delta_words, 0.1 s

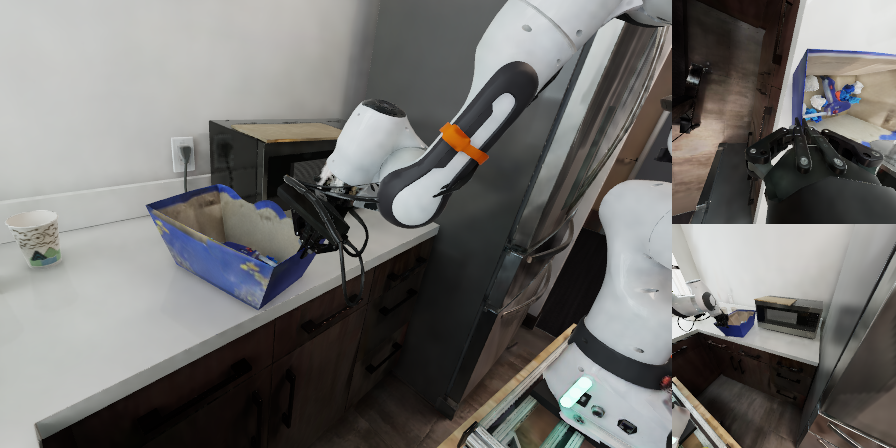R -23 361 607, -30 93 20, -78 -36 50, 5. Camera 496, 5 43 90, 99 -13 0

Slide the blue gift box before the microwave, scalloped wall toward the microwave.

R right 67 up 1 away 8 tipnear 1 ccw 8 tipright 1 close 5
